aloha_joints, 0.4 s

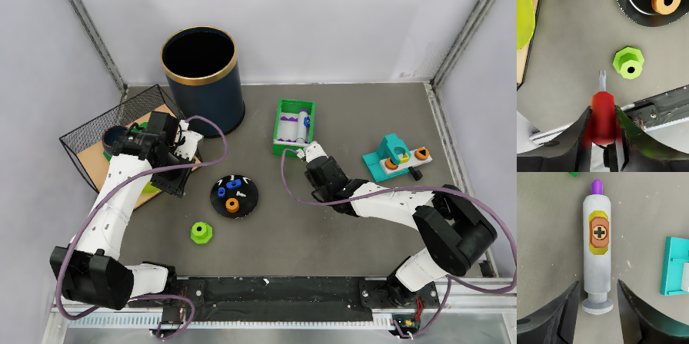R joints 40 89 41 -1 31 -6, 318 -153 57, 75 -2 -66, 36 -83 44, 40. L joints -11 74 73 -74 3 13, 222 265 188, 25 -10 -96, -41 -91 -1, 22. Camera -157 31 965, 48 3 -87, 1 -100 -3
[-0.200, 1.289, 1.269, -1.284, 0.053, 0.228, 0.25, 0.699, 1.550, 0.720, -0.019, 0.539, -0.099, 0.45]

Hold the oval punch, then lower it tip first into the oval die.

[-0.200, 1.289, 1.269, -1.284, 0.053, 0.228, 0.00, 0.636, 1.589, 0.678, 0.081, 0.448, -0.104, 0.46]
